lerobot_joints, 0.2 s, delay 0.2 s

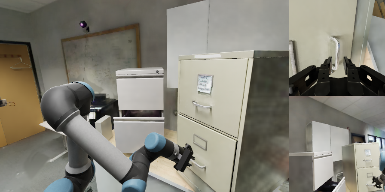R joints -248 -83 127 -176 -60 61, 446 -410 249, 68 -35 -64, -58 28 -77, 25. Camera -200 -565 749, 82 52 -24, 53 -85 -4
{"j1.pos": -247.6, "j2.pos": -83.2, "j3.pos": 127.5, "j4.pos": -176.3, "j5.pos": -60.3, "j6.pos": 60.6, "grip.pos": 30}

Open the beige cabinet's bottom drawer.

{"j1.pos": -245.1, "j2.pos": -76.9, "j3.pos": 124.2, "j4.pos": -180.2, "j5.pos": -61.7, "j6.pos": 62.3, "grip.pos": 18}
